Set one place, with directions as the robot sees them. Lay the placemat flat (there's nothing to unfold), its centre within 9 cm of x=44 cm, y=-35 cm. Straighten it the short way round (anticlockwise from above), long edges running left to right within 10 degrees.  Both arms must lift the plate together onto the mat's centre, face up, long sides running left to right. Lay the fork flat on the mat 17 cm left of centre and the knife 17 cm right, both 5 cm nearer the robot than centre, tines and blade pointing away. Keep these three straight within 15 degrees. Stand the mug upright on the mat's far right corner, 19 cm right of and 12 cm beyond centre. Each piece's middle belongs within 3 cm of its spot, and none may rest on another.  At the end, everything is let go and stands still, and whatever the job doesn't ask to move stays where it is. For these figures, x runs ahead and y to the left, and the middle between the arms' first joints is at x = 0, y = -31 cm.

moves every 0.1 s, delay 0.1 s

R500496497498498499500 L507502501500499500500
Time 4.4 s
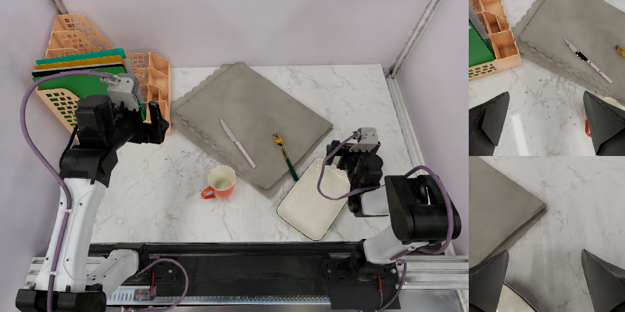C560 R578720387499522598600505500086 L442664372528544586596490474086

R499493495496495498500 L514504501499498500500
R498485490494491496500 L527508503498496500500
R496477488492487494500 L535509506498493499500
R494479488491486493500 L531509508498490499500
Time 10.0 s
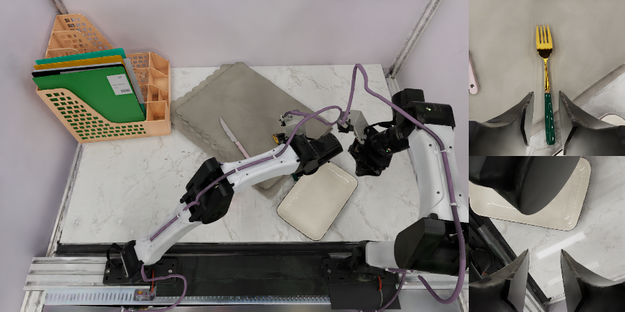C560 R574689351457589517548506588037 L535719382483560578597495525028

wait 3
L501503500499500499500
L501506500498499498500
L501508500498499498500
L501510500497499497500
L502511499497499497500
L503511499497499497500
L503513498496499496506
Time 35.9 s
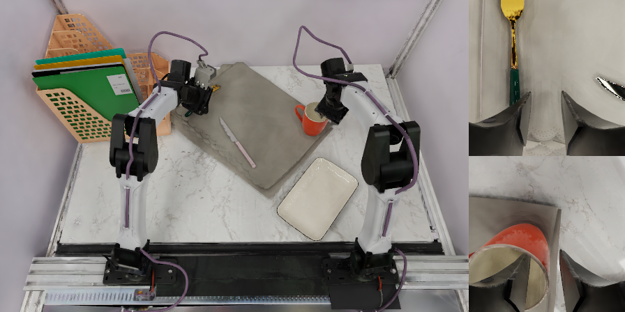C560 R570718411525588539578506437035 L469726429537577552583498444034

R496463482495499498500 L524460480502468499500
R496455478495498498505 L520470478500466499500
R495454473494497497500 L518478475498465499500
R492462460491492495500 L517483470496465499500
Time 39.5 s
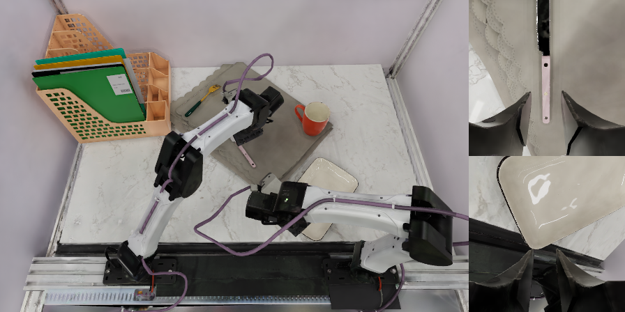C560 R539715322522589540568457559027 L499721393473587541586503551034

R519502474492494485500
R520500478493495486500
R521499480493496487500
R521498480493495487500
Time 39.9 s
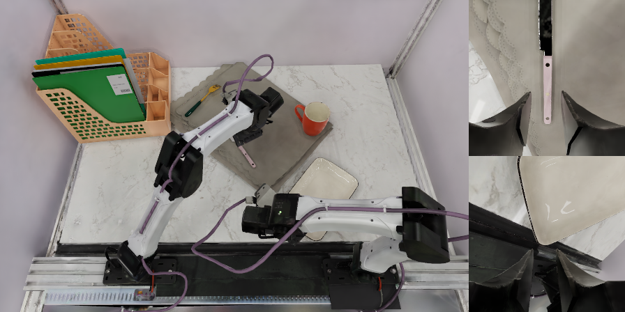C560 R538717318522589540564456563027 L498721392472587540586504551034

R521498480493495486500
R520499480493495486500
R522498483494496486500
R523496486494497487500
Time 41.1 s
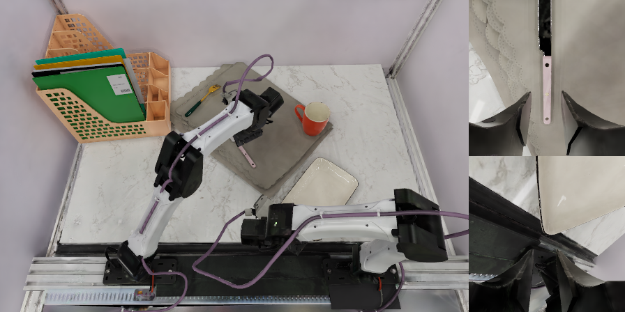C560 R541717312527589537557454568027 L499721392472587541586504551034

R510497499499500495500
R505498500
R502498501
hold
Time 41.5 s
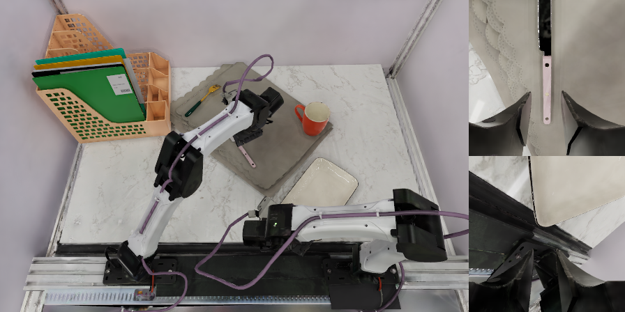C560 R543717312532588536555452569027 L499721392472587541586504551034

R498500501
R498500501
R498500501
R498500501
R498500501
R498500501
R498500501
R498500501
R498500501
R498500501
R498500501
R498500501
R498500501 L500502501
R498500501 L499506501
R498500501 L499506501
R498500501 L500507501
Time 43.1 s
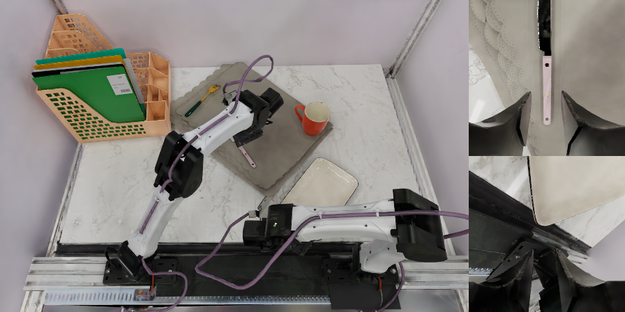C560 R543717312532588536555452569027 L498723392472587540586505551034

L502506502
L502505502
L501506502
L501506502
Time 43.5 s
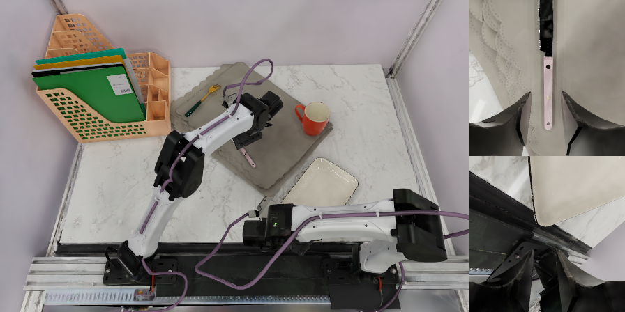C560 R543717312531588536555453569027 L498725392472587540586505551034

L501505502
L502505502501501499505
L502506503501501499505
L502505502
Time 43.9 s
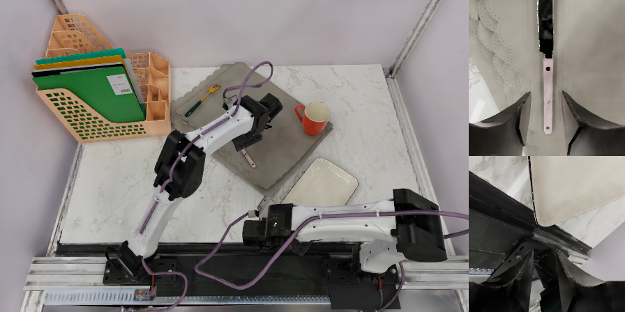C560 R543717312531588536555453568027 L498728392472587540586504551038

L501506502
L501507502
L501506502
L502506502
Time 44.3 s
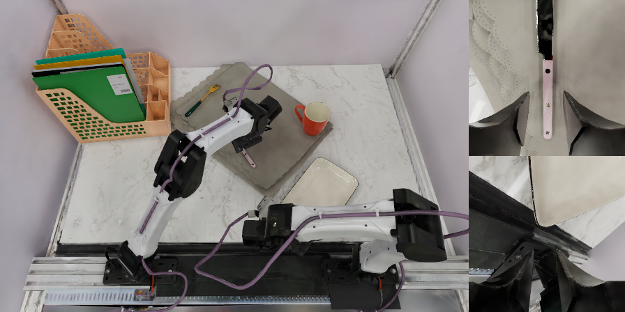C560 R543717312531588536555453569027 L498730392472587540586504550038

L501506503
L500508501
L500508501
L501509502
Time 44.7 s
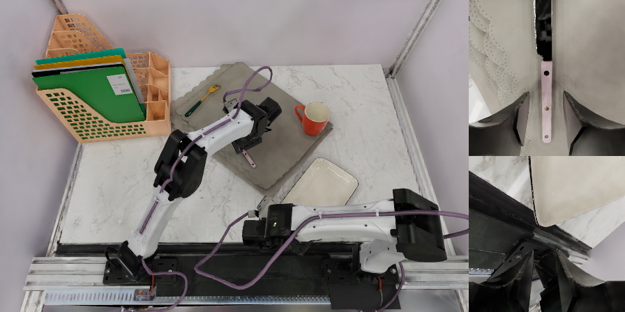C560 R543717312531588536555453569027 L498732392473587540586504550038

L501508502
L501509502
L500511501
L500512501
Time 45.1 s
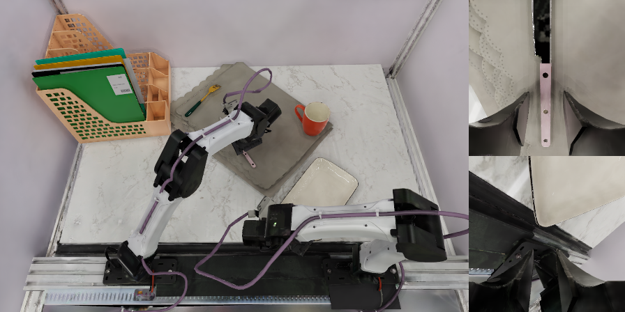C560 R543717312531588536555453569027 L499733392473587541586503550038

L500513501
L500514501
L500516501
L500500500500500500500
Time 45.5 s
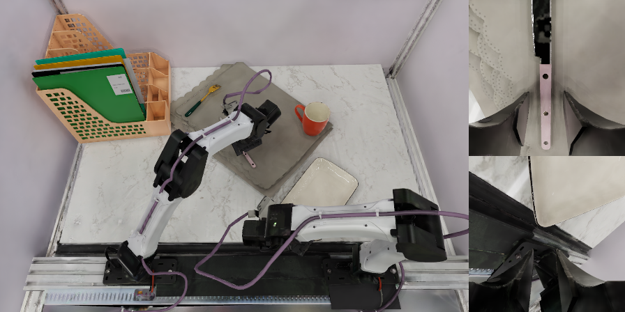C560 R543717312531588536555453568027 L499734392474587542586502550038

hold
hold
hold
L500500500500500500471
L500500500500500500471
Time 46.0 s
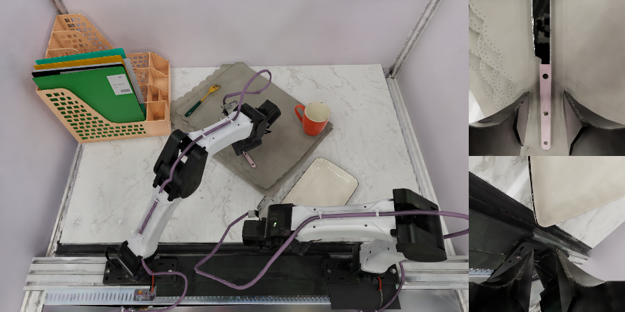C560 R543717312531588536555453568027 L499734393474587542586501550031

L499500499499500501476
L499500499499500501495
hold
hold
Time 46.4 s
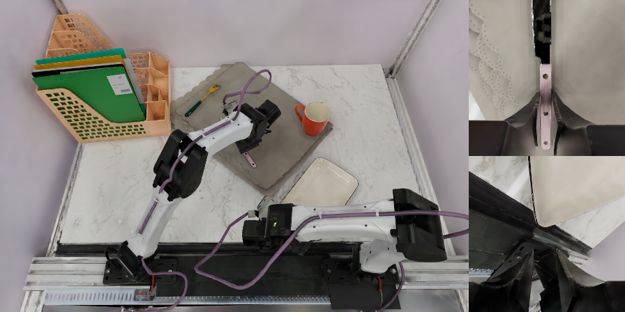C560 R543717312531588536555453568027 L499734392474587542586502550011

hold
L501495501500500500489
L501489502
L502478503
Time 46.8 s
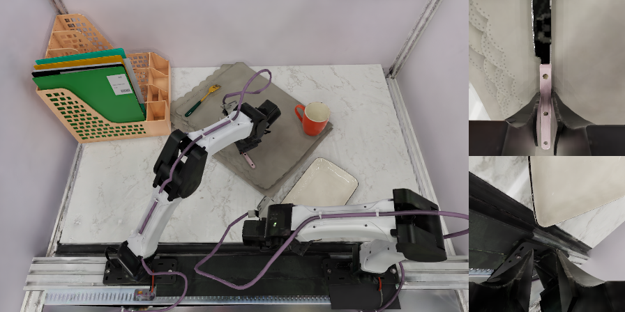C560 R543717312531588536555453568027 L498732392473587541586503550011

L501470502
L500467501
L498468499
L497480497
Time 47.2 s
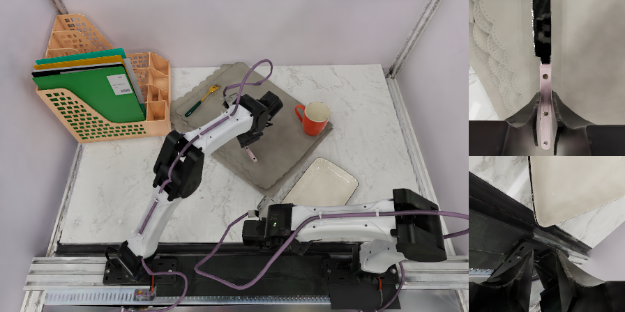C560 R543717312531588536555453568027 L500723393475587542586501550011

L496489496
L497498497
L498500498
hold
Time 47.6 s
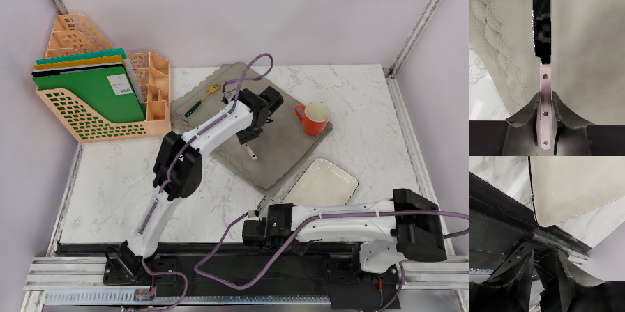C560 R543717312531588536555453568027 L499720392473587541586503550011

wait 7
L502504500501503500490
L504507498501505500490
L508510495501512500490
L510510491500518500490
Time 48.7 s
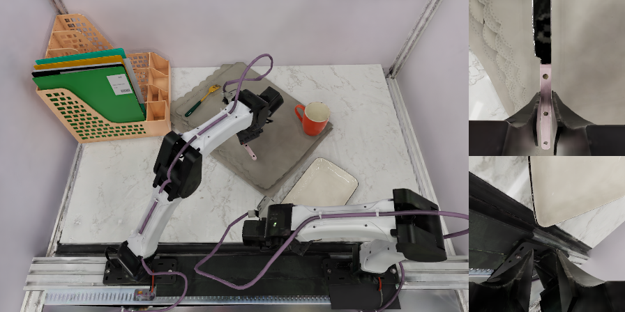C560 R543717312531588536555453568027 L499723392474587541588504548011

L516502489501525499490
L521493489502528497490
L523488490503531497490
L523489491503531497490
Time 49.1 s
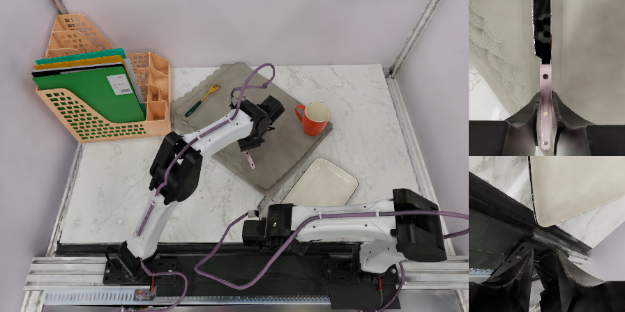C560 R543717312531588536555453568027 L503725388483588545596504527011

L522492491502532498490
L521495491502532498490
L521497491502533499490
L521496491502533498490
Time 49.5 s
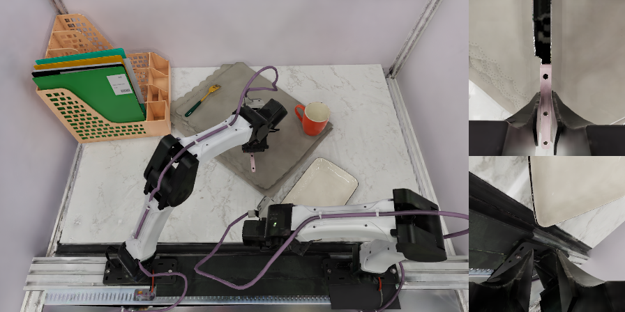C560 R543717312531588536555453568027 L508724385497588547600504499011

L523494491502533498490
L523493492502533497490
L523493491502533497490
L522494491502533497490
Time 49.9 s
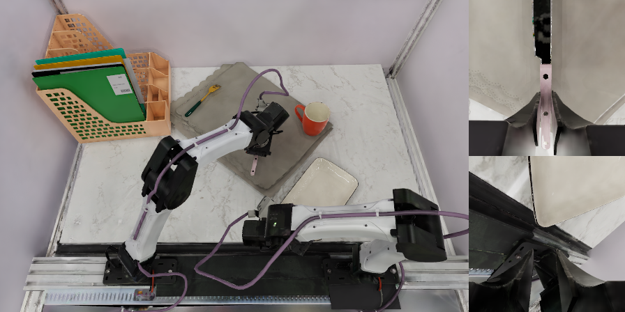C560 R543717312531588536555453568027 L513724382511589545595503470011

L522497491502533498490
L523499491502533497490
L522506492502530497490
L520514493501527497490
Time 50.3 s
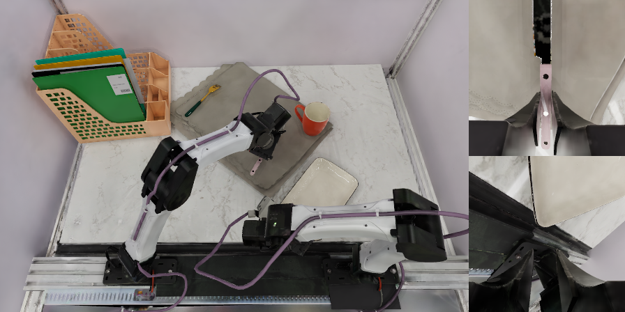C560 R543717312531588536555453568027 L518724380524588540584503445011

L515521494501521498490
L512527496501515498490
L508528496500510499490
L507526497500507499490
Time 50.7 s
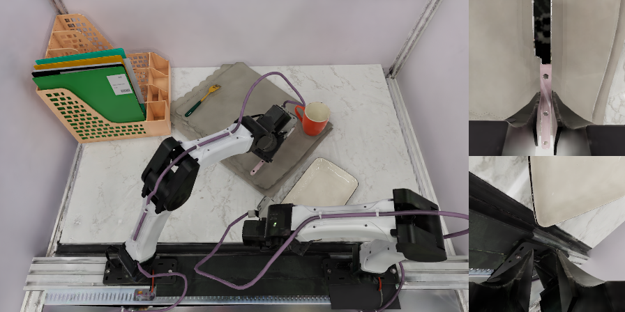C560 R543717312531588536555453568027 L520727379530588537575502434011

L506525497499505499490
L505525497499504499490
L504523497499503499490
L503520496498503500490
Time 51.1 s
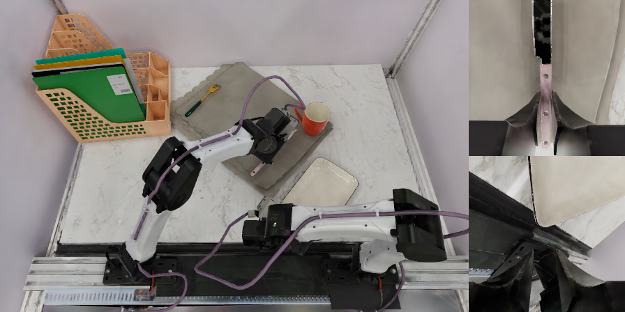C560 R543717312531588536555453568027 L521729380532587537574502432011

L503516496
L503513496
L503512496
L503511497
L503511497498502500524
L503510496499502500524
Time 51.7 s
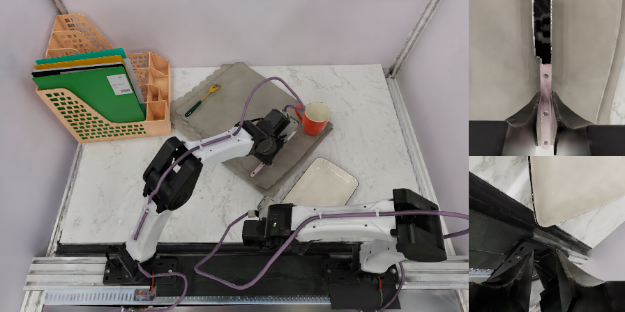C560 R543717312531588536555453568027 L521730380532587537573502432012

L503505496499502500522
L502499496
L501489495
L501479495
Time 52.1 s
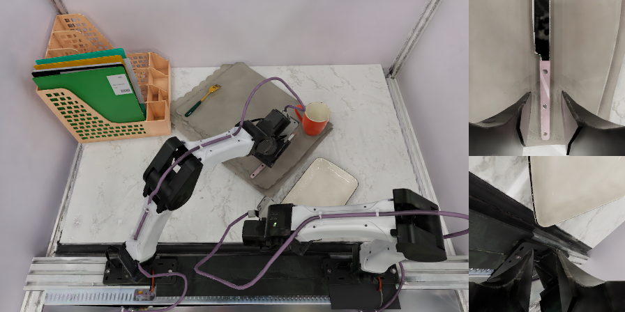C560 R543717312531588536555453568027 L521730379531588536573502432034

L504472496498502497500
L507469495497501495500
L514471493494500490500
L520474491491499486500
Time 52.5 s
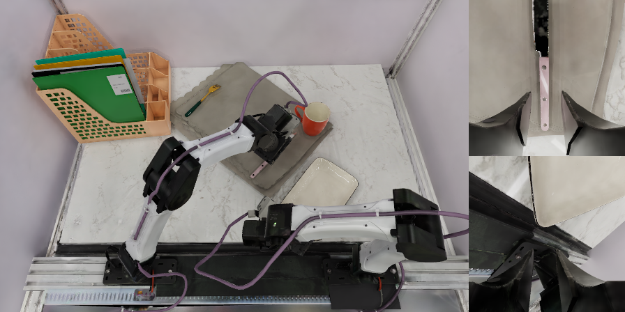C560 R543717312531588536555453568027 L522724379532588535573500431034

L527478490487498481500
L533482489484497477500
L536488490482497475493
L537494492481496475493
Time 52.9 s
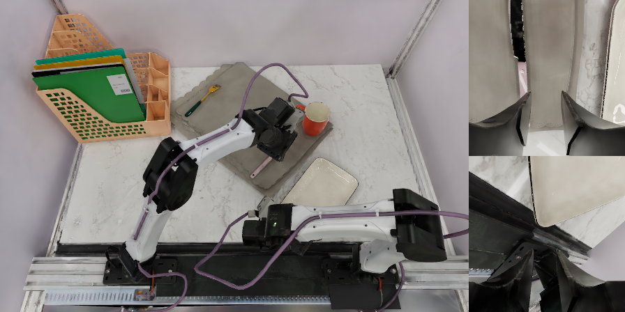C560 R543717312531588536555453568027 L530718375546585526572481433033

L537499496482495475494
L536503499483495477500
L532506499485496480500
L527508500487497482500
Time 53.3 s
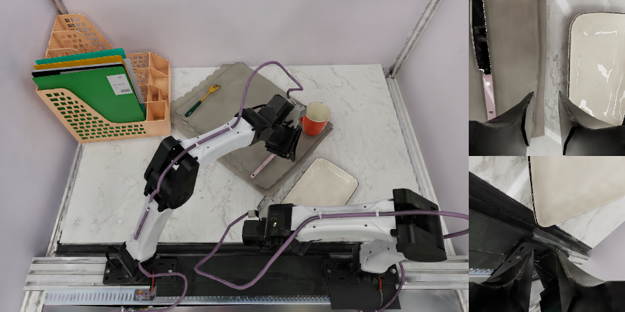C560 R543717312531588536555453568027 L539717374560578517570459441027

L522507501489498485500
L518508501490498486500
L514512501491499489500
L511515500491499491500
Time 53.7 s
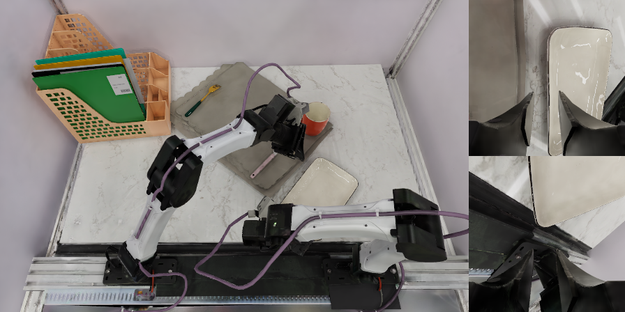C560 R543717312531588536555453568027 L545715374569571514565447446027

L510517500491499492500
L509518499491499492500
L506518500492499494500
L503517500494500495500
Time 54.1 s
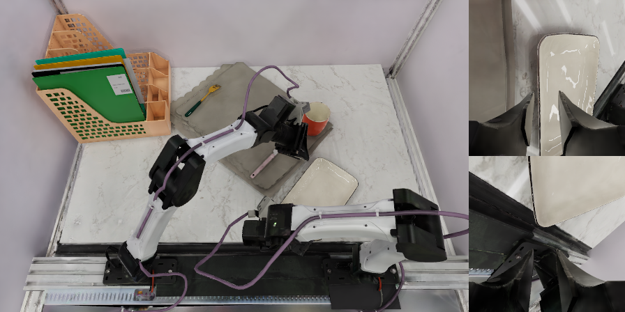C560 R543717312531588536555453568027 L548715373573567512562441449027

L501516501495500497500
L500515501496500497500
L499515501496500498500
L498516501496501498500
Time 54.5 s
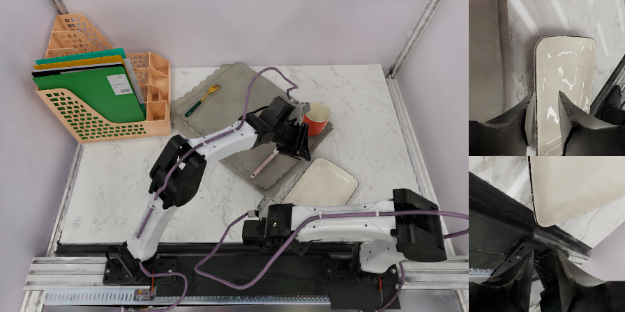C560 R543717312531588536555453568027 L548716373575565512561439450027

L498515501496501499500
L499510501
L500504499
L501498498
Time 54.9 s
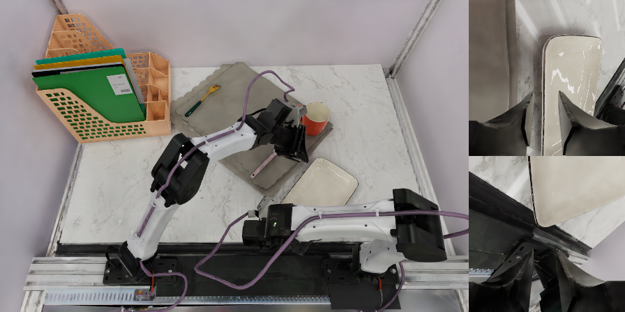C560 R543717312531588536555453568027 L547720374575566509561437452027

L501497498
L501497499
L501497499
L500497499
L500497499
L500497499
L500497499
L500497499
L500497499
L500497499
L500497499
L500497499
L500497499
L500497500
L500498500
L500498500
R500508502 L505503502
R500517504500499500500 L511508504501498500500
R502530507 L519518507
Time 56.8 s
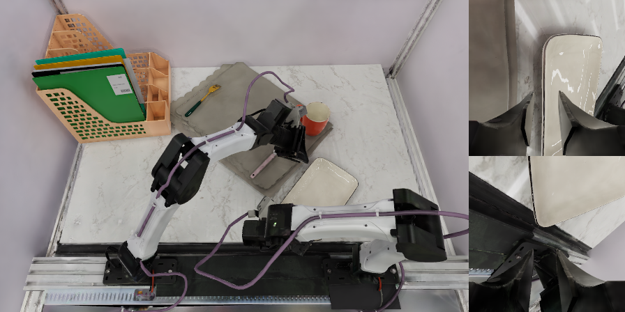C560 R543717312531588536555453569027 L548720374575565508561436452027

R504541509 L527527510
R504539510 L528531510
R500532510501498502500 L523535507
R497524508501498504500 L516529506
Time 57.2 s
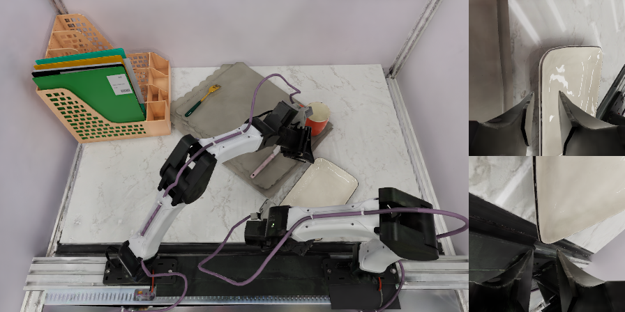C560 R546727314534588535554452569027 L553726374575566509561437452027

R497520507501498503500 L515520509
R499515505501498502500 L514514510
R500512504 L512512509
R501508503501499501493 L509513506501498500492
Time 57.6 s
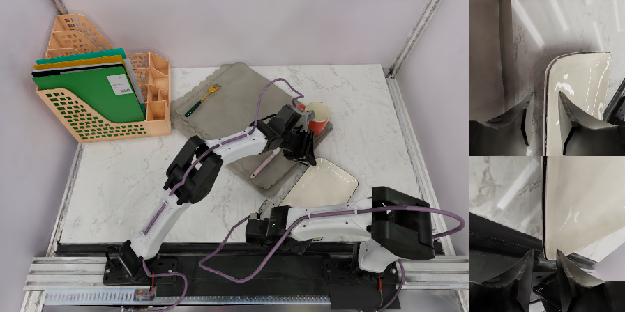C560 R545731315531588535554453570027 L555728375575566509561437453027

R501506502501499501493 L508513505500499500492
R502503501501500500489 L506511505500499500489
R502501500501500500494 L505510504500499500494
R502501500501500500481 L503512503500499501481
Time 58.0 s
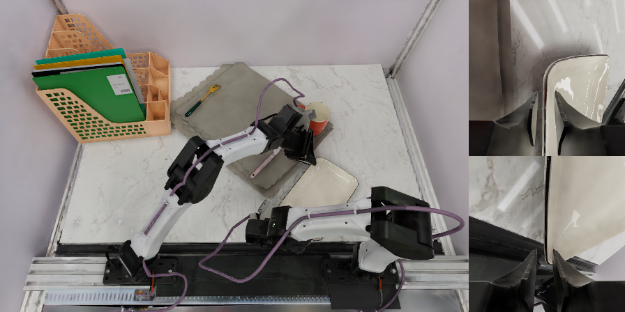C560 R544732316530588536554453570015 L556728376575565510561437453015

R502501500501500500485 L503512503500499501485
R501502499500501501492 L503512503500499501492
R500503498499501501495 L503512503
R500503498499501501495 L503512503
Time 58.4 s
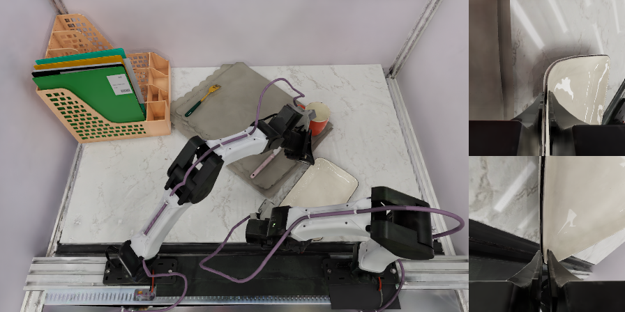C560 R545731317531587537553451570006 L556728376575565510561437453004

R500503498499501501495 L503512503
R500498498 L503506503
R500493497 L502500503
R499480498 L498486503
R498467499499499501495 L495474504500497501496
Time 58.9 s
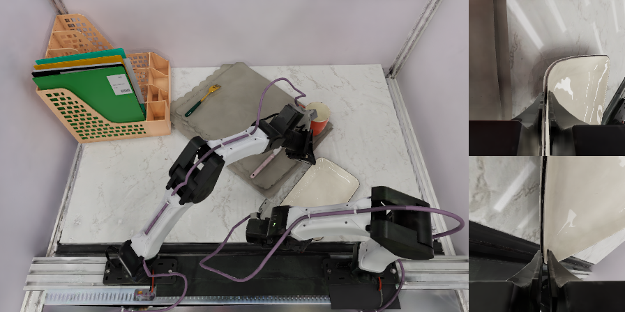C560 R545731317531587537553451569006 L557728376575565509561436452004

R495456504499495501495 L483462509500493501496
R494451510499491501495 L472452515501489499496
R495459516499487499495 L462449520502486498496
R497467521500483497496 L454447525503483497496
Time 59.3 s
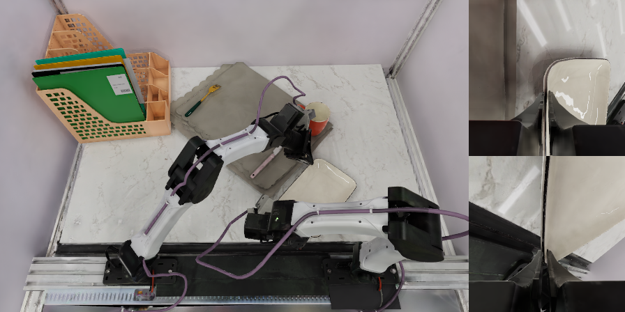C560 R541721318524590537553456572005 L552727377570570512568439458004

R500473525501480494496 L453446530504482494496
R505478521502484493496 L468449524505487493496
R504481525503483494496 L470451525506487491496
R502482529504482495496 L469452527507487491496
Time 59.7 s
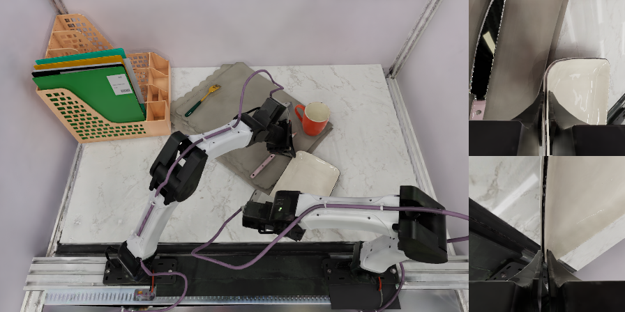C560 R539718322520590538543457580005 L540724382565573522575442470004

R499482533504480496496 L461453529507484491496
R498482529505483497496 L469452525508488492496
R498483532505482497496 L469452525508487491496
R499483536506481497496 L468453526509486491496
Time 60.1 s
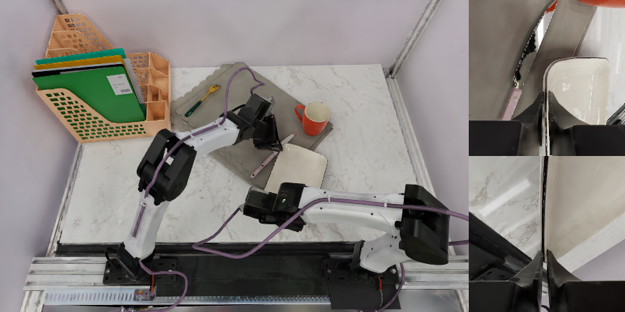C560 R538717329515591539530458585005 L529723388560574531580442482004

R497483540505479498496 L462455529509484491496
R494484545506477499496 L458456531509482492496
R494486547506477499496 L458457530509482493496
R494487546505477499496 L460459528509483493496
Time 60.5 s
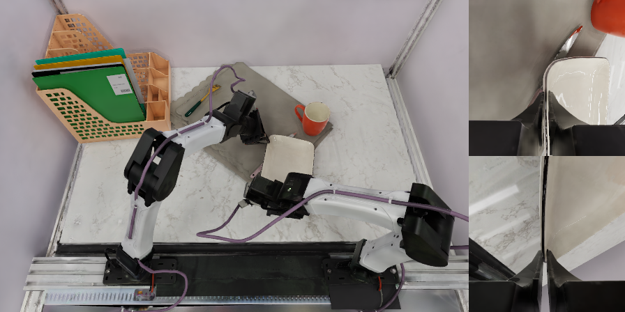C560 R537716339509591542514458589005 L517722395554573542581442497004

R494488549505476500496 L460461528510482494496
R493488552505475500496 L459461529510481494496
R493488549505477500496 L463461527510483494496
R491488552506477500496 L465461528510483494496
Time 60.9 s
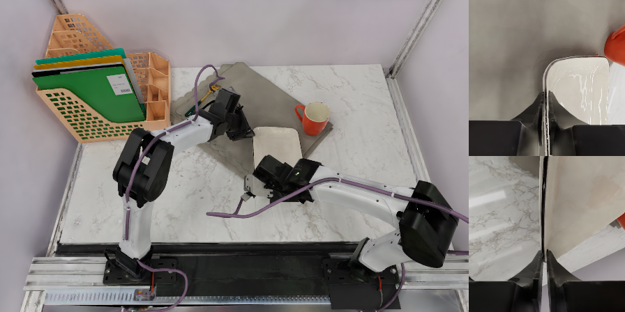C560 R536716350500591541496459591005 L505721401544573552581443512004

R490488554506478500496 L465461529511483495496
R489488557506478501496 L464462530511482495496
R487486560506477501496 L464460530511481495496
R486484561507477502496 L464458531512481496496
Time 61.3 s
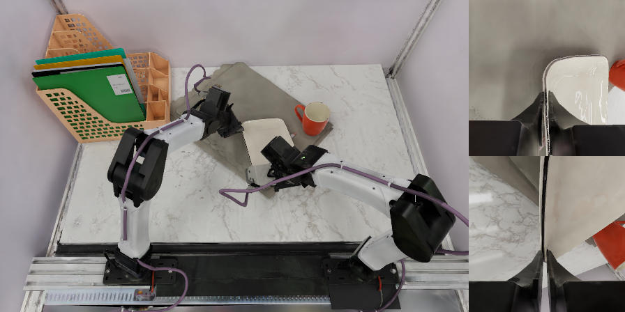C560 R536717363493592539480461590005 L496722407534574558578444526004

R486483562508477502496 L464457531512481496496
R486483563508477503496 L466457531512481496496
R486482563508477503496 L468457531512481496496
R486482564508477503496 L469456531513481497496
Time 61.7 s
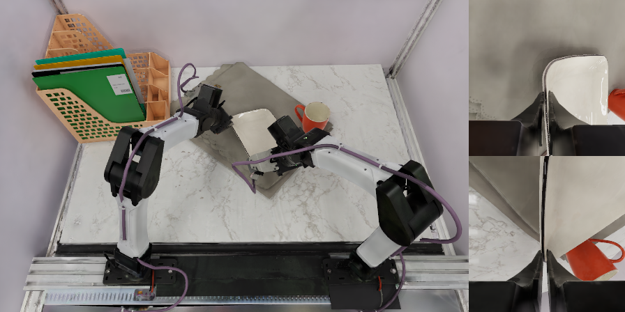C560 R535718377485592535464462585005 L487722413522574564573444539004

R487482551508482503496 L477456526512486497496
R488482551508483503496 L480457527512486497496
R489482552508483503496 L482457528512486497496
R489482558508482503496 L482458530512485497496
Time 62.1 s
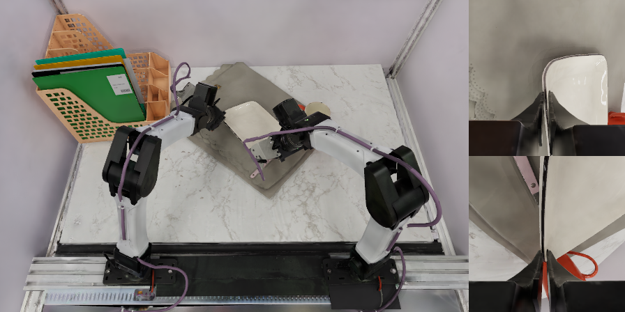C560 R533718389479592532452461579005 L480721417511573568568445549004

R489486560508481503496 L482463532511484497496
R491489559507481502496 L485470531510485496496
R493491545506485502496 L491474525509488496496
R494497538506487502496 L493480522509490496496
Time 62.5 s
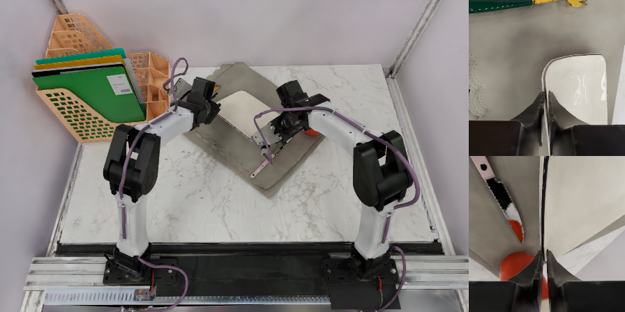C560 R531718404472591529441459569005 L474720423498571570560444557004

R495500532506489502496 L495484520509492496496
R495505528506492502496 L498489519509494496496
R495508525507494502496 L498492519510496496496
R495507517506496502496 L499492516509498497496
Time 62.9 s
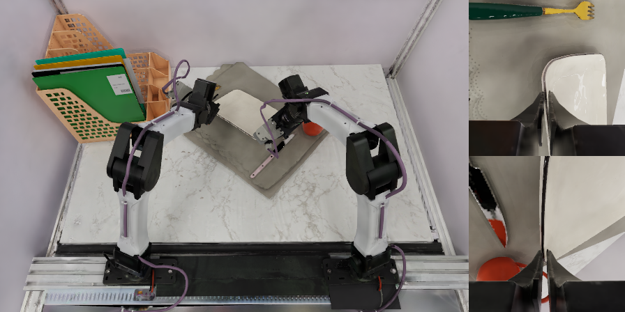C560 R531722409470591529436459565005 L474723425495570571557443560004

R494510513505497502496 L499497513508498497496
R494513509504497502496 L499502510506499497496
R494516507503498502496 L498505508506499497496
R495516506502498502496 L498507506505499497496
